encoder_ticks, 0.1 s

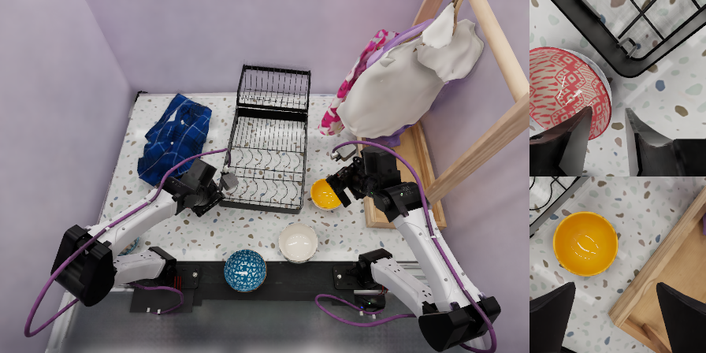R joints 17 49 51 -47 -2 -25, 234 -240 189, 67 24 -70, 57 -77 28, 87. L joints -32 67 40 -37 -6 24, 218 206 69, 42 -14 -90, -75 -60 -26, 35. Camera -178 4 944, 49 0 -87, 0 -100 0
2237,2602,2629,1517,2023,1763,87,1685,2807,2501,1623,1981,2316,35

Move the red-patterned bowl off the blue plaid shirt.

2237,2602,2629,1517,2023,1763,87,1697,2820,2482,1656,1998,2330,35
